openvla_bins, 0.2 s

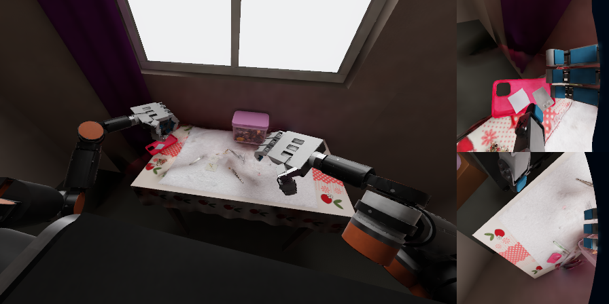R 194 84 534, 46 62 64, 6 69 -72, 141, tips -102 -34 149, -164 -200 127, -134 -218 126, -105 -236 124. L -316 -83 775, -25 58 77, 22 -74 63, 17, tips -100 67 135, -95 109 131, -59 108 117, -32 119 108. Base. Head 12 46. Camera 553, 0 -69 -72

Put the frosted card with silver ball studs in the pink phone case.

128 128 128 128 128 128 254 128 128 128 128 128 128 128 128 128 128 128 128 125 131 130 128 129 129 28 128 128 128 128 128 128 128 128 128 128 128 128 128 128 128 128 128
